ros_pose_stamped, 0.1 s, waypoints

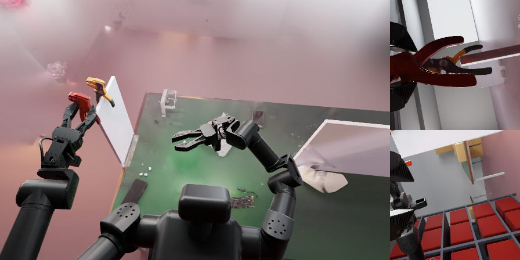R 359 125 400, -41 91 -1, -89 -40 24, 44. L 376 451 582, 100 -5 -1, 5 98 21, 44. Camera -127 22 1222, 57 3 -82, 9 -100 3
right_pose: {position: {x: 0.3588, y: 0.1246, z: 0.4004}, orientation: {x: -0.546, y: 0.454, z: 0.633, w: 0.308}}
right_gripper: {position: 0.0437}
left_pose: {position: {x: 0.3755, y: 0.4505, z: 0.5816}, orientation: {x: 0.091, y: 0.705, z: 0.057, w: 0.701}}
left_gripper: {position: 0.0445}

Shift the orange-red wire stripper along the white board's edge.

right_pose: {position: {x: 0.3583, y: 0.1242, z: 0.4006}, orientation: {x: -0.548, y: 0.451, z: 0.633, w: 0.309}}
right_gripper: {position: 0.0451}
left_pose: {position: {x: 0.3751, y: 0.4507, z: 0.5837}, orientation: {x: 0.091, y: 0.704, z: 0.060, w: 0.702}}
left_gripper: {position: 0.0000}
